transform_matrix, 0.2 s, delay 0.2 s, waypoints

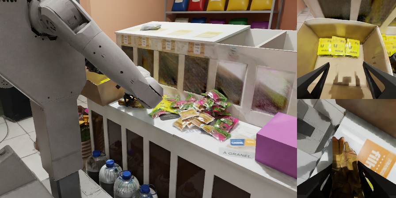R 462 4 18, -8 36 -93, 85 50 12, 57. L 444 253 172, 79 1 -62, 1 -100 0, 89. Camera -385 -1064 534, 65 68 -34, 72 -69 0
right matrix: -0.513 0.855 -0.076 0.462 0.787 0.504 0.356 0.004 0.343 0.123 -0.931 0.018; gripper: 0.057
left matrix: 0.619 0.007 0.786 0.444 0.002 -1.000 0.007 0.253 0.786 -0.003 -0.619 0.172; gripper: 0.089

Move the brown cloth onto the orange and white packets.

right matrix: -0.513 0.856 -0.066 0.462 0.788 0.499 0.361 0.006 0.342 0.133 -0.930 0.018; gripper: 0.000
